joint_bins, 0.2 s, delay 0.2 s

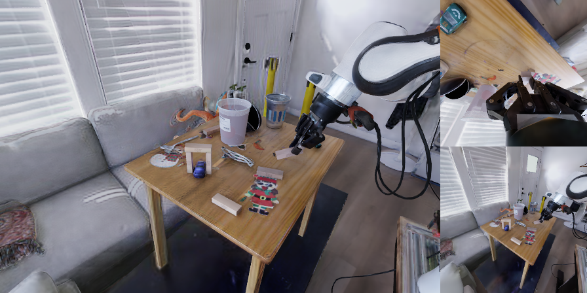R joints -20 -28 14 -148 31 137 -57, 470 -2 79, 36 20 -91, -52 86 -1, 24. Camera 339 587 433, 47 -71 -53, -83 -56 1

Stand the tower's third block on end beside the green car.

121 141 132 149 100 103 129 0
